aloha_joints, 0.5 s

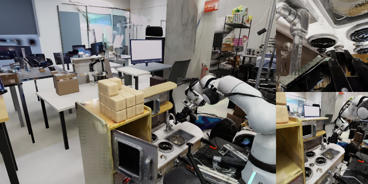R joints -15 74 -29 -62 79 97 -133, 679 -218 129, 27 71 -65, -93 38 3, 20. Camera -146 862 863, 73 -60 -33, -63 -78 0
[-0.268, 1.289, -0.514, -1.090, 1.379, 1.690, -2.327, 0.23]

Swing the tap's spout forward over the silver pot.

[-0.294, 1.326, -0.514, -1.020, 1.368, 1.647, -2.311, 0.00]
